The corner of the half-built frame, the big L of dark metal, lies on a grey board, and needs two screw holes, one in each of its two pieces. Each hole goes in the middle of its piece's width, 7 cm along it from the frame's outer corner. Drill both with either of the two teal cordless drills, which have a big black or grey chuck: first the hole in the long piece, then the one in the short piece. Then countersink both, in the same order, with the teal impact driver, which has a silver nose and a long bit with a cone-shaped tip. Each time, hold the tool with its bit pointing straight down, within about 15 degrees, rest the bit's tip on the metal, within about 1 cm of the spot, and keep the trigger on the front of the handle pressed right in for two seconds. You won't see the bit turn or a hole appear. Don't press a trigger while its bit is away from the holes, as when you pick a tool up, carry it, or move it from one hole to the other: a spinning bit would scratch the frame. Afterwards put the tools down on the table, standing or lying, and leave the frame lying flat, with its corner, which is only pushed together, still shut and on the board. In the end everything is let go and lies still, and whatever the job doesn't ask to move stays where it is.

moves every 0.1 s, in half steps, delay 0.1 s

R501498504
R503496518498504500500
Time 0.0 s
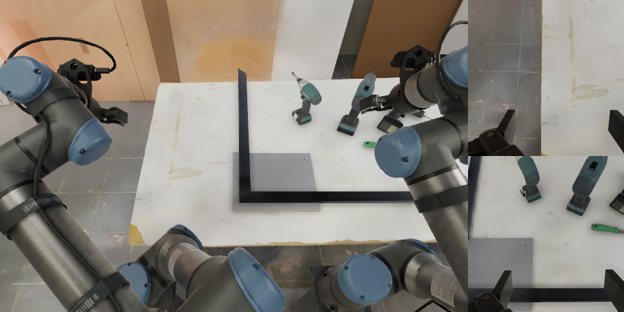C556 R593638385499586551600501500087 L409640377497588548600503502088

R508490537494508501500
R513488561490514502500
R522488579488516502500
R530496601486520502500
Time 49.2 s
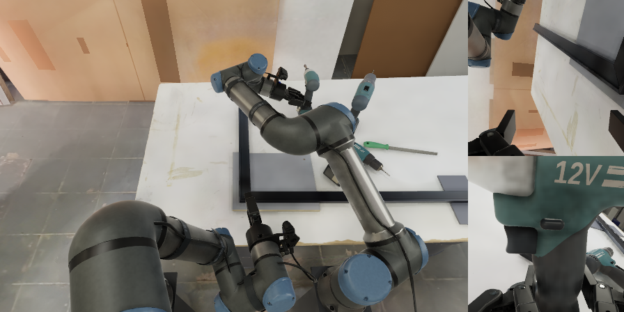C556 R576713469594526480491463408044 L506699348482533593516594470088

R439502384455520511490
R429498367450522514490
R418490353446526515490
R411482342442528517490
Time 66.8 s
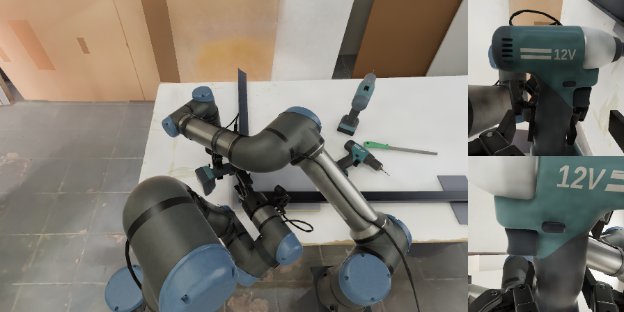C556 R483694369517482403505402519045 L494695370454520587510598482088

R500484500 L505488491
R500490500 L502496498
R500494500
R500494500
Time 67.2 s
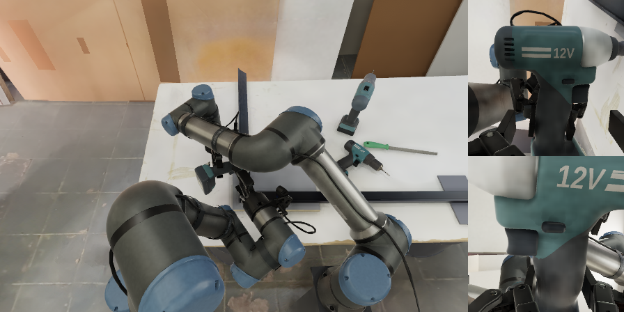C556 R483693369517482403506402519045 L495693369454520587510598482088

R500494500
R500496500
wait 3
L524514488497508496500
L567536465492522489500
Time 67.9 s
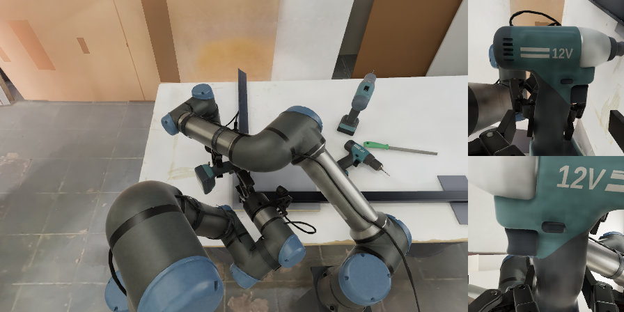C556 R483692369517482403506402519044 L495693368455521587510598482088

L584548455490528487500
L554532469493518491500
L517512491498506498500
hold
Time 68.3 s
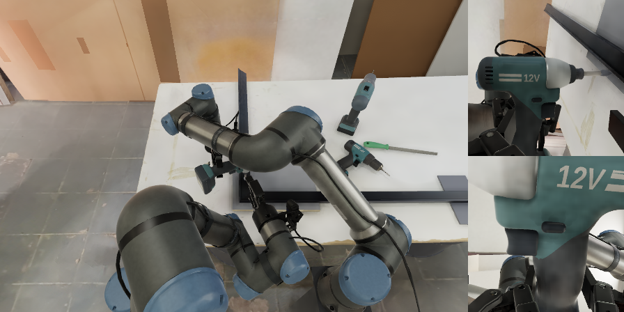C556 R483692369517482403506402519044 L506699362467527591513596476088

hold
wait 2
R507500503500498500490
R519502507502492498490
R541508516505482495490
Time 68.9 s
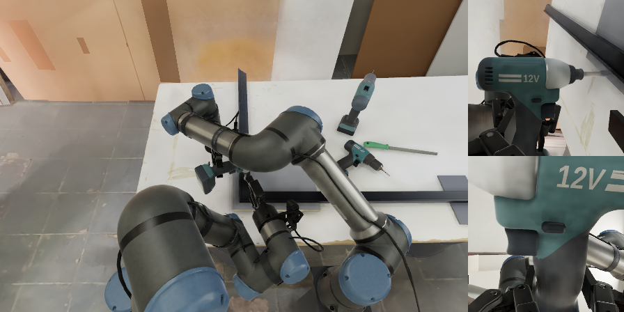C556 R484692369518482403505402519044 L506699362468527591513596476088

R561516527511474490490
R581522540516466487490
R595528552524460484490
R605536567530454483490
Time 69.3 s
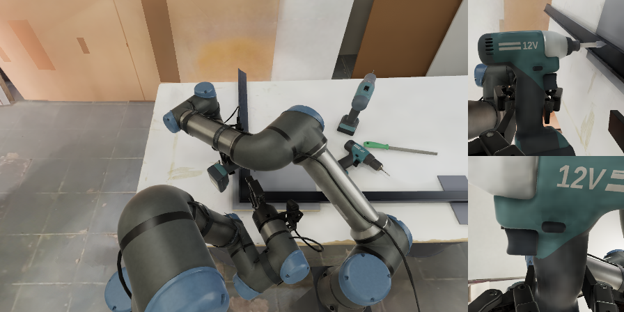C556 R495695375534488407496401512044 L506699363468527591513596476088

R610542582537450480490
R615548600543448479490
R611552614551448478490
R605554629559448479490
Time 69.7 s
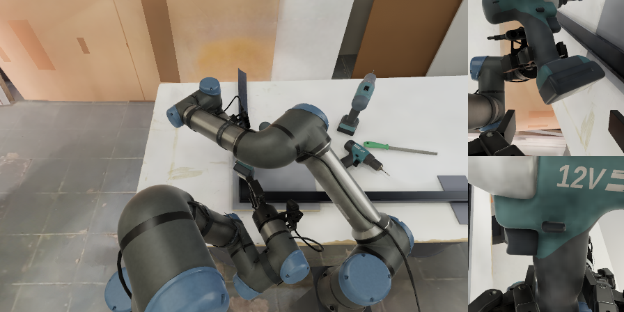C556 R516703390561503421484403484044 L506699363468527591513596476088

R597550643566450480490
R586544653570454481490
R575536658572458483490
R561528660575462486490
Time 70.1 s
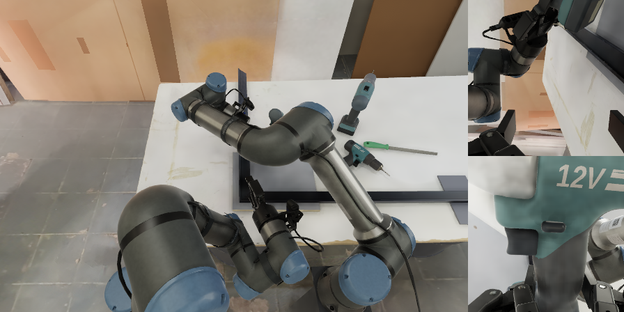C556 R533711417583521449484421441044 L506699363468527591513596476088

R551516658575464488490
R539506648571468491490
R529496635566474494490
R520492616556478497490
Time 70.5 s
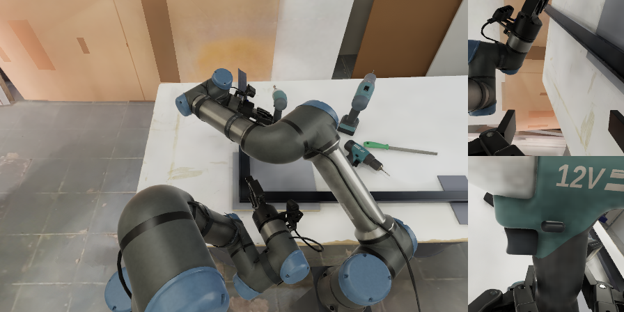C556 R542714445593531482496457410044 L506699363468527591513596476088

R513490597546482499490
R509490571534486499490
R507494543522494499490
R503496520510498500490
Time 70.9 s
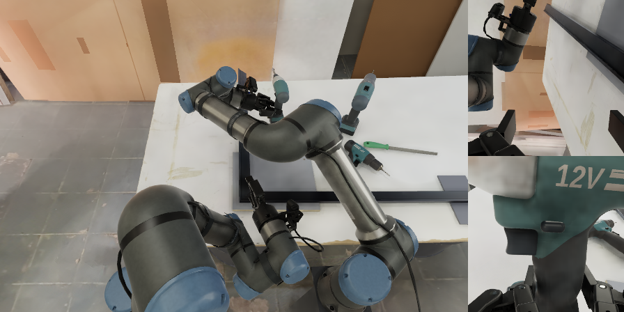C556 R544712461595532500506483402044 L506699363468527591513596476088

R499500506
R500504500
hold
hold
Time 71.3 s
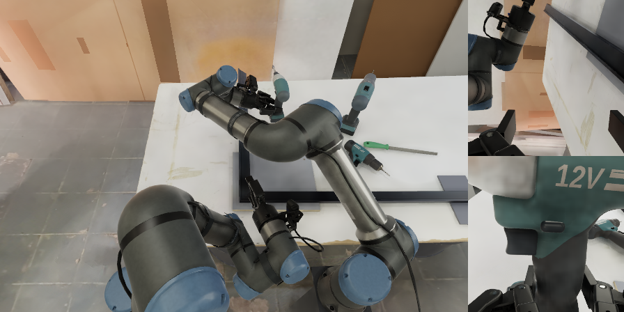C556 R544712462595532502506486401044 L506699363468527591513596476088

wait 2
R498534502
R498594502
R500618500
R502580498
R502526498
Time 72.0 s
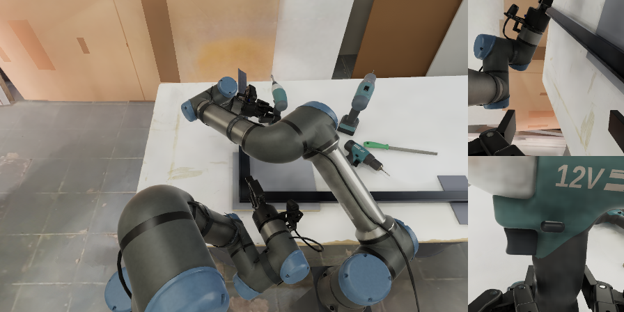C556 R544725463594533502507486401044 L506699363468527591513596476088

R500506500
R500504500
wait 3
R500502500500500500540
R500500500500500500540
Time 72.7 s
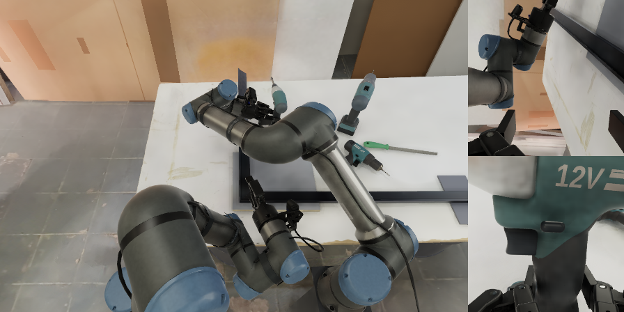C556 R544727462595532502507486401044 L506699363468527591513596476088

R500500500500500500540
R500502498500500500535
R500502498500500500522
R500502500500500500508
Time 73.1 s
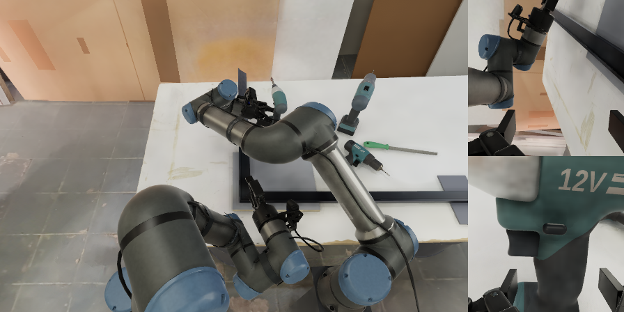C556 R544727462595532502507486401083 L506699363468527591513596476088

hold
hold
hold
hold
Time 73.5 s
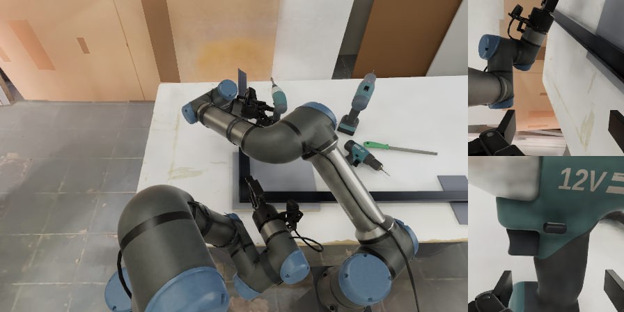C556 R544727463595533502507486401087 L506699363468527591513596476088

R490498500
R462490504
R426478507
R402470505
R400468495
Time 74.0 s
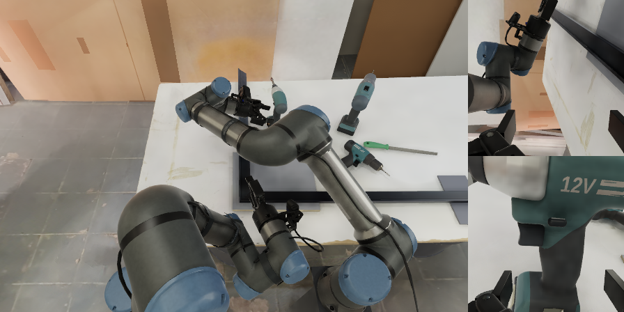C556 R536724463595532502507486401087 L506699363468527591513596476088

R415472489
R444480490
R475492494
R493498497
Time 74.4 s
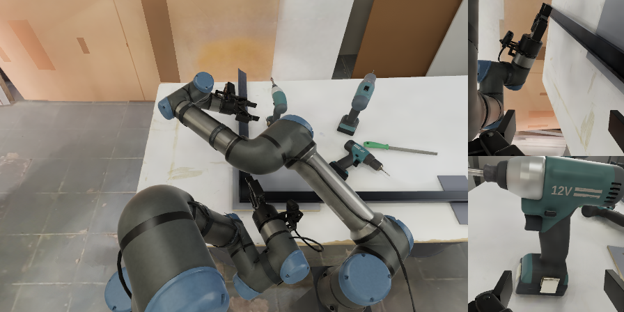C556 R522720462595532502507486401087 L506699363468527591513596476088

hold
R498496500
R498496500
R498496500
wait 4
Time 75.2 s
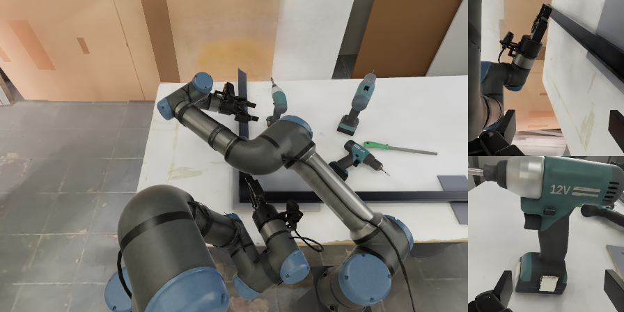C556 R522720462595532502507486401087 L506699363468527591513596476088

hold
L491516483
L473546454
L464556441
L476534461
L492508489
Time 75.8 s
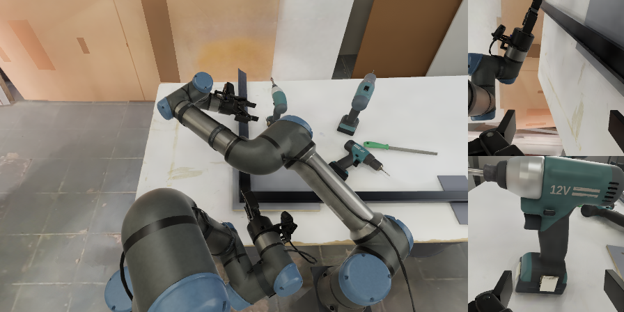C556 R522720462595532502507486401087 L502706356467527591513596476088

hold
hold
hold
hold
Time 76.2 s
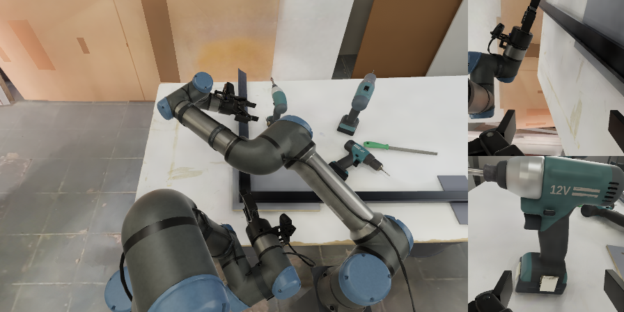C556 R522720462595532502507486401087 L501706355468527591513596476088

hold
hold
hold
hold
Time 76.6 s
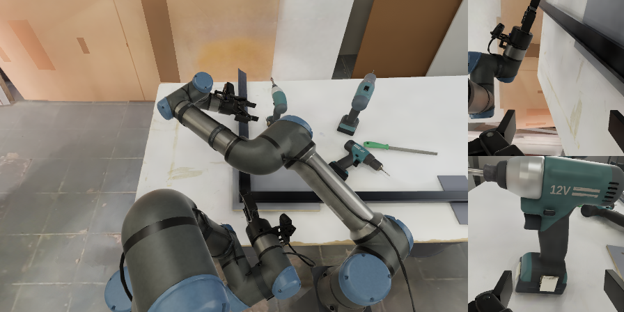C556 R522720462595532502507486401087 L501706355468527591513596476088

hold
hold
hold
hold
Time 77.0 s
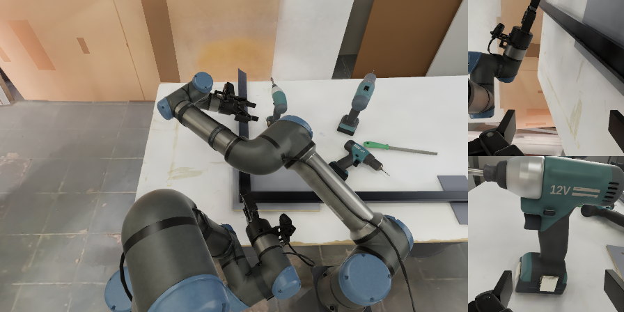C556 R522720462595532502507486401087 L501706355468527591513596476088

hold
hold
hold
hold
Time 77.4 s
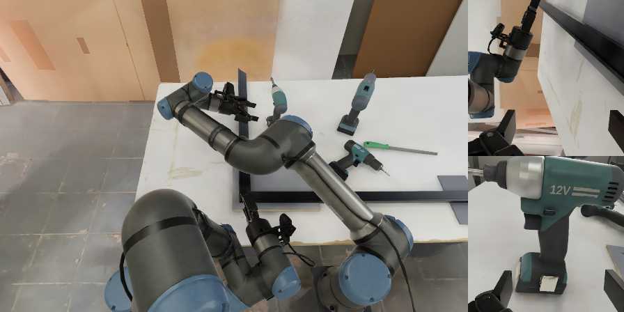C556 R522720462595532502507486401087 L501706355468527591513596476088

done
